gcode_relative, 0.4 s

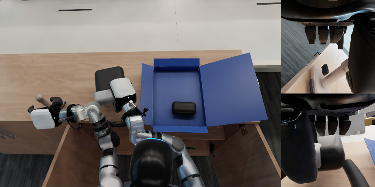R 376 215 993, 26 47 -84, -83 -34 -44, 61, tips -2 -88 193, 1 -159 207, 12 -114 113, 30 -118 109, 54 -128 112. L 303 503 1008, 62 61 -49, -62 77 18, 69, tips -12 79 197, -13 153 204, -9 106 114, 9 110 112, 30 124 107. Camera 3 -3 1751, 46 11 -88, 13 -99 -6

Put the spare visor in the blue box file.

T1 G91 G1 X44.1 Y-35.4 Z38.2 A-0.2 B0.4 C-4.0 S13.7
T2 G91 G1 X0.0 Y0.0 Z0.0 A0.0 B0.0 C0.0 S76.0
